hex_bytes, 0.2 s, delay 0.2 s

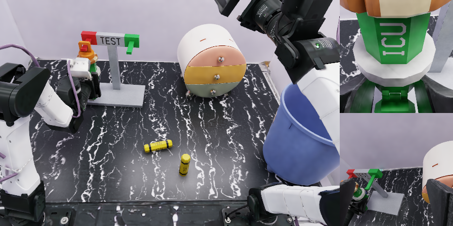R 171 236 594, -28 -8 96, 87 41 28, 88. L -259 599 723, 3 0 100, 100 0 -3, 46. Camera 708, 4 72 69, 100 -6 0

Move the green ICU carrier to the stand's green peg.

8008008008008008000007EC7F679E800800800992
